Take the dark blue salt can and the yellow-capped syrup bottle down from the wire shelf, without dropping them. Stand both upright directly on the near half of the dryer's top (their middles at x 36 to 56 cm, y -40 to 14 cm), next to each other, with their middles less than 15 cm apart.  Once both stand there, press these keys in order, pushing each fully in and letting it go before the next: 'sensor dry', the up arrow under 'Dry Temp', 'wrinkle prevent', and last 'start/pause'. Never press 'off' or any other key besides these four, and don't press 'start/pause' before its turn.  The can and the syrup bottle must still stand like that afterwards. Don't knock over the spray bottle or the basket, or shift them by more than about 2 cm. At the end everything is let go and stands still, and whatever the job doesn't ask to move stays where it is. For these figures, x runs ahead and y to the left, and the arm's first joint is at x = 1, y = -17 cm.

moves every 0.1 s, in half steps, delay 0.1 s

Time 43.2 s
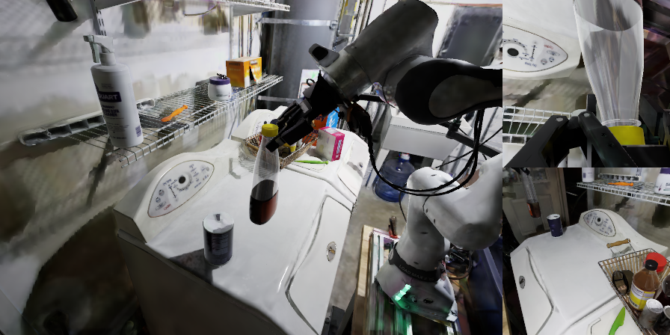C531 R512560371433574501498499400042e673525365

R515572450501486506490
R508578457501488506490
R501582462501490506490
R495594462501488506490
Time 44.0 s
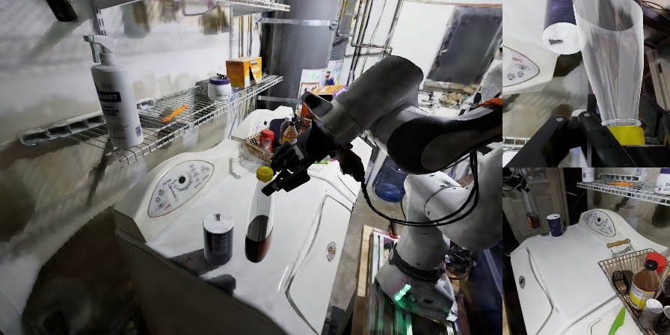C531 R510580359432573494509499400042e668522369

R493578484501496504490
R498572487
R504564491501496504490
R509560494501496506490
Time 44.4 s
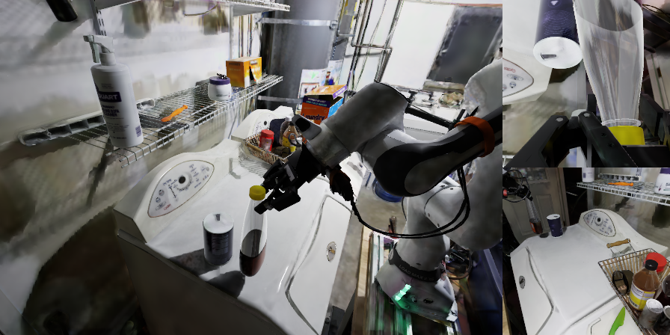C531 R507591357433574493510500400042e661519369

R511556494499496506490
R513548496499496506490
R515542497
R516534499
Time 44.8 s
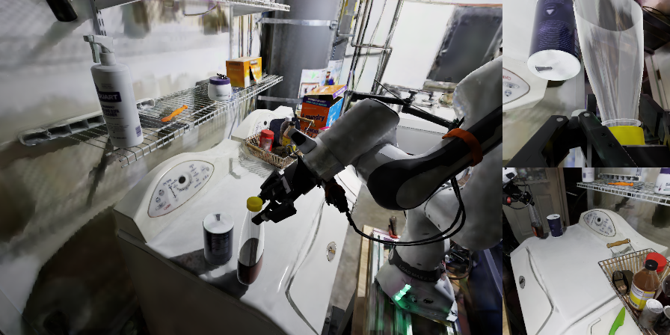C531 R506598356432573493510499401042e656517370

R518528499
R518526499
R518526501
R520528502
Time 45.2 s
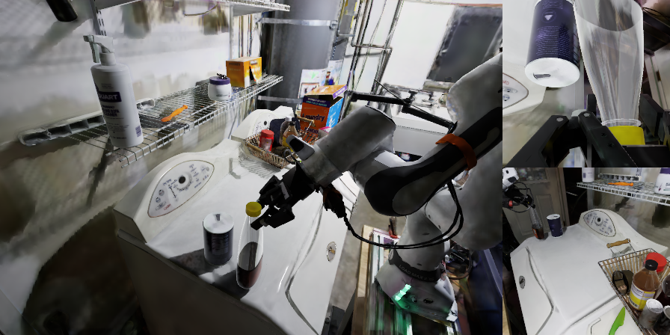C531 R505601356432573492510499401042e653516370

R520522502
R520516500
R520510500
R520508500
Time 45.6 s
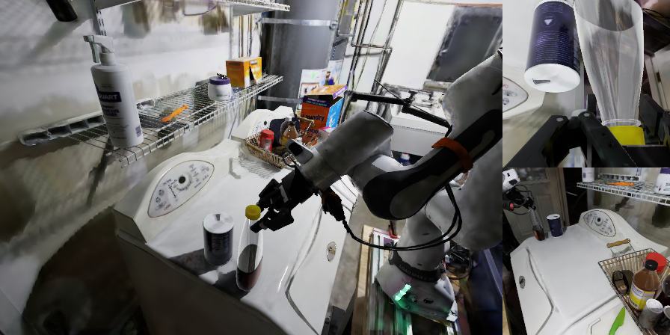C531 R505604356433573492510499401042e651515370

R520506500
R520508500
R520506500
R518502501
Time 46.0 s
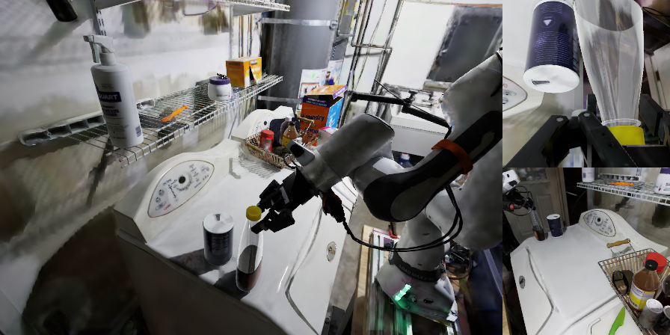C531 R506604356431572492511499401042e651515371

R514502501
R510502502
R506502501
hold
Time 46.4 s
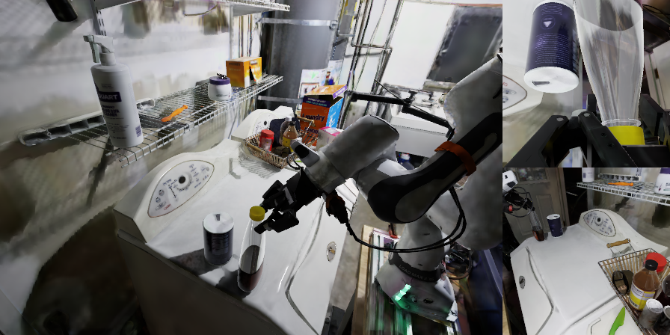C531 R508604356430571492512499401042e653516372

hold
R498508500
R498512500
R498512500
R498512500
R498512500
R498512500
R498512500
R498512500
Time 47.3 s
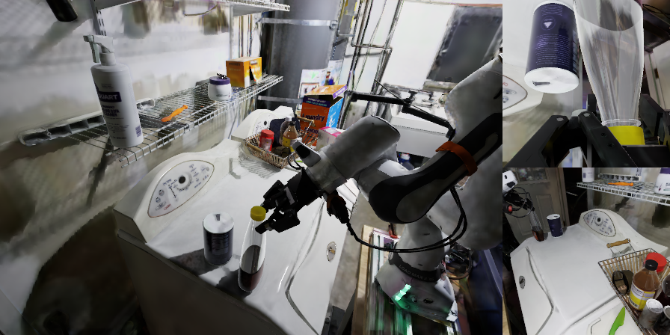C531 R508604356430571491512499401042e654516372

R498512500
R498512500
R500512500
R500512500
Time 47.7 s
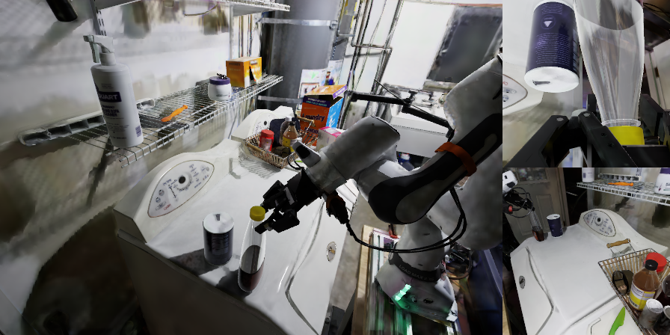C531 R508604356430571492511500401042e653516372

R502512500
R502512500
R502512500501500496525
R502512500501500496525
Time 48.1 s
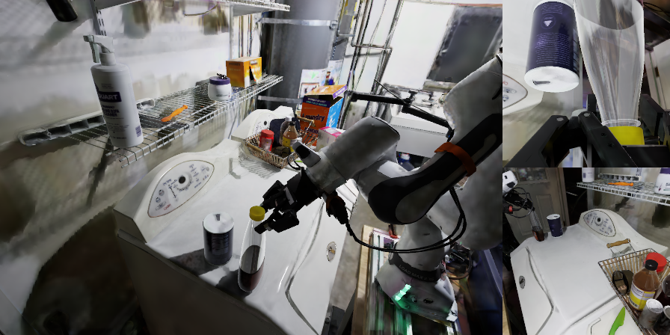C531 R508604356430571492511499401042e653516372

R502512498501500496525
R500504500501500496517
R498492500500500500509
R496486499
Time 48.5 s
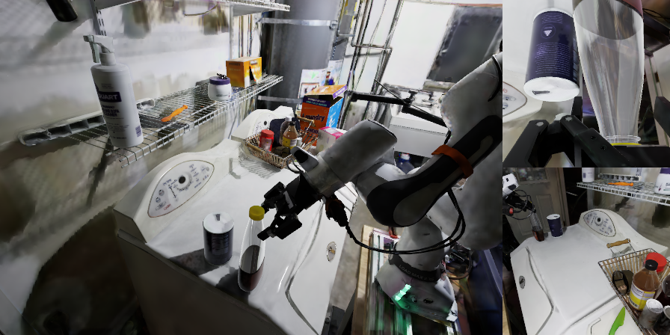C531 R508607357431572492511499401067e651515372

R496486499
R496486499
R498488500
R500492500
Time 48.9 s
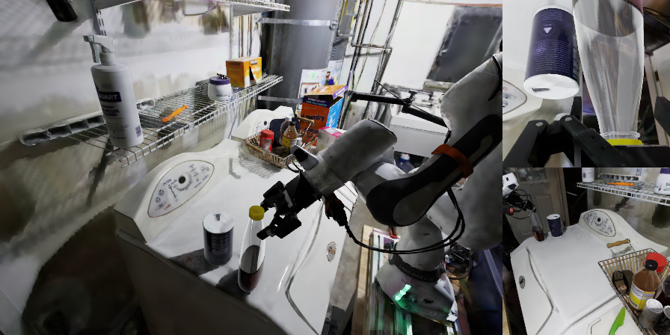C531 R507606356431572492511499401067e651515372

R502496500
R504500501
R522478502
R542454504
